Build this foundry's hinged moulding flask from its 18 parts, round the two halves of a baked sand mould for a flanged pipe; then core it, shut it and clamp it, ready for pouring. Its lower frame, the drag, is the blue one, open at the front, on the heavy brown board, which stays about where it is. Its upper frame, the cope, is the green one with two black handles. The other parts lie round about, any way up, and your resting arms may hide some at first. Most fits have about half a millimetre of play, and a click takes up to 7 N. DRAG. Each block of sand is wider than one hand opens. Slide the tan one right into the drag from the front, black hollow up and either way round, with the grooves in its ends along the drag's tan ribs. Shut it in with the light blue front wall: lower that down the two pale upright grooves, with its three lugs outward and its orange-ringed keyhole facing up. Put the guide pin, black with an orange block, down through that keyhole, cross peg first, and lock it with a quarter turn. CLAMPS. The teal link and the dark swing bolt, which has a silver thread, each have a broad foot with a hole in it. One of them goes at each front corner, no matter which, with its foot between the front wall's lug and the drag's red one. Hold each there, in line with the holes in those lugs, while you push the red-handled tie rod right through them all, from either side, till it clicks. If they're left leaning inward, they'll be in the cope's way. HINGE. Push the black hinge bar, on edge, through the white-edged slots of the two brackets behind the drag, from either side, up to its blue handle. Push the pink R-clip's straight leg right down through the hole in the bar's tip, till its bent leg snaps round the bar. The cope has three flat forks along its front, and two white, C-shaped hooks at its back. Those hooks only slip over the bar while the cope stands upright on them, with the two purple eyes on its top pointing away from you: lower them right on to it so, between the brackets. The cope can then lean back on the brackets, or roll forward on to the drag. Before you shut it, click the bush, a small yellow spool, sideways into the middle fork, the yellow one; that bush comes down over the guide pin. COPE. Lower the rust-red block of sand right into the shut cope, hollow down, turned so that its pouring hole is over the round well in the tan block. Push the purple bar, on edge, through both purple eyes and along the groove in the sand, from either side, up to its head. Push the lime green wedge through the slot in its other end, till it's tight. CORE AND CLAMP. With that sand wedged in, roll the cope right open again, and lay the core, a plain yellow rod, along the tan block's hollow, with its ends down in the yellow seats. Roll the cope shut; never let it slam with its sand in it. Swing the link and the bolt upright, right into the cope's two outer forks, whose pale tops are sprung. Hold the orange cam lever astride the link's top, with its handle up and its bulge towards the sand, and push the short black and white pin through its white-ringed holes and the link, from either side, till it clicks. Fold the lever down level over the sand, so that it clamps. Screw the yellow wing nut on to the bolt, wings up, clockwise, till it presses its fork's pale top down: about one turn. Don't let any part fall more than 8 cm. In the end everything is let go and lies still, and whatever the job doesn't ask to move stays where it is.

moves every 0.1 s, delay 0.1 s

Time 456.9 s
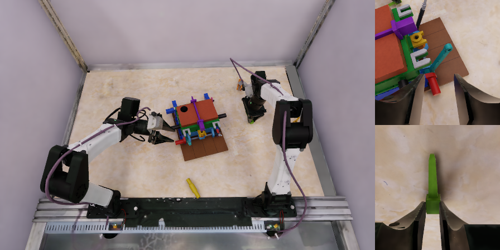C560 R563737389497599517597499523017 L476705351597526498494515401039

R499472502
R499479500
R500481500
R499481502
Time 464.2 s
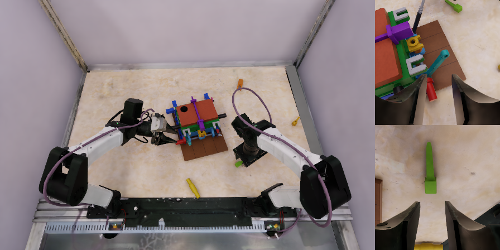C560 R547728335514599508555499416033 L483705345596527497494513401033

R502494522509482497500 L540489497498480500500
R502493523510483497500 L537494500497479500500
R502493525511482498500 L538499500496478500500
R502492526512482497500 L537501501497477499500
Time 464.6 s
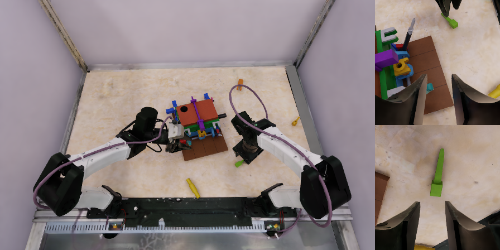C560 R547727338515598514565501424033 L495703340596528504501511401033

R502492526512482497500 L536504502498477499500
R502492527512482497500 L536511502497477500500
R502492528512482497500 L535516504497476500500
R502492529512483497500 L534515505497477499500
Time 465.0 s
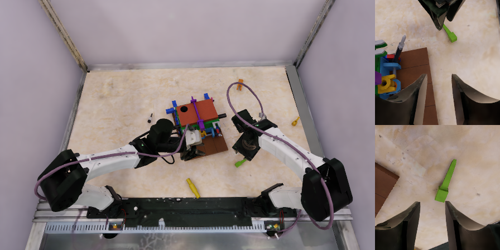C560 R547726342514596523577505436033 L508705335594531516514508401033

R502491529513483497500 L535513506499477498500
R502490530513482498500 L537509507500478496500
R502490529513483498500 L538503509501478494500
R502490529513482498500 L540501508502479493500
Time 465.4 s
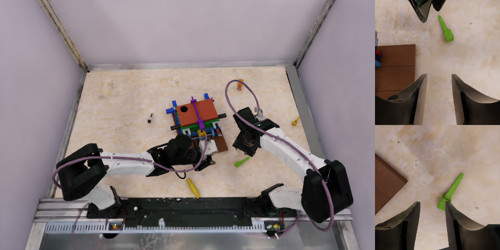C560 R547724347511594532586507449033 L518716330589538526526505404033

R501491529513482498500 L539502508502479492500
R500491528512482498500 L538503507501480492500
R499492527512482499500 L537507506501481492500
R498492526512481499500 L536509506501481492500
